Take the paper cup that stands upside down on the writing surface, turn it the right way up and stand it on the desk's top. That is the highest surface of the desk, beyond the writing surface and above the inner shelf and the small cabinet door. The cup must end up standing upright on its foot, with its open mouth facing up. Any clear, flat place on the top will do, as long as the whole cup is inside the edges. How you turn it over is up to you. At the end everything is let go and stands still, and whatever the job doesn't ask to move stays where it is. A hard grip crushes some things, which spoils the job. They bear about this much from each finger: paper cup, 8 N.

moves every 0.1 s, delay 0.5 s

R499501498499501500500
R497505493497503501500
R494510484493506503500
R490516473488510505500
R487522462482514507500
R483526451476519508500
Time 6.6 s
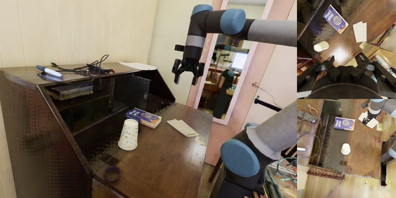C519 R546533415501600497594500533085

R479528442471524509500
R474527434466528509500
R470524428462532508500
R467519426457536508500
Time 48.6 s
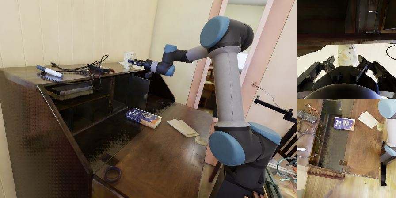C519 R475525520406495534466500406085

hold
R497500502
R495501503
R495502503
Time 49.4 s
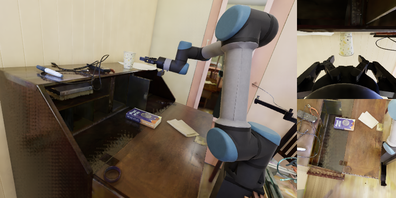C519 R491519513406494534466500406085

hold
hold
hold
hold
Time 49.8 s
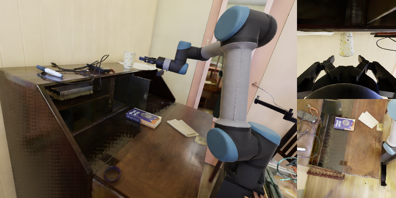C519 R490519514406494534466500406085

hold
hold
hold
hold
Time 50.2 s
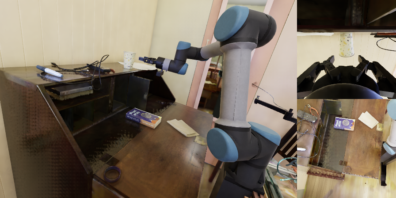C519 R490519514406494534466500406085

hold
hold
R500498500
hold
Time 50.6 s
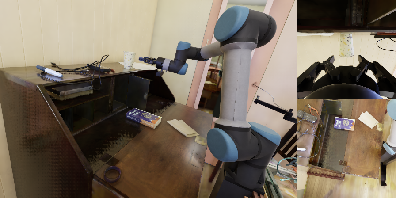C519 R490520514406494534466500406085

hold
hold
hold
hold
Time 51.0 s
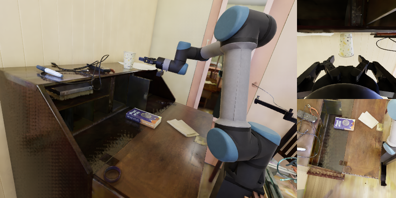C519 R490520514406494534466500406085

done
